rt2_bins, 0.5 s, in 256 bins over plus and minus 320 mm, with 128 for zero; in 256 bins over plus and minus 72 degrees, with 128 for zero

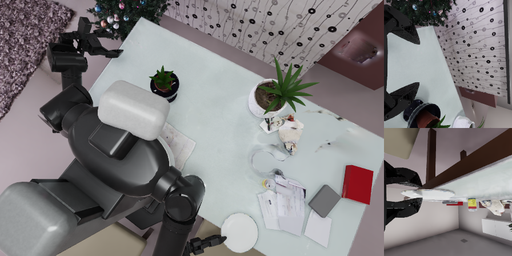R -86 -500 7, 74 -65 -18, 13 -12 98, 25. L 379 444 233, 75 -30 -59, -38 -92 -2, 92. Camera 52 -214 1199, 18 13 -97, 58 -82 0

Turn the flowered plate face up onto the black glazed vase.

0 128 128 131 127 128 128 255 128 128 128 128 128 128 0
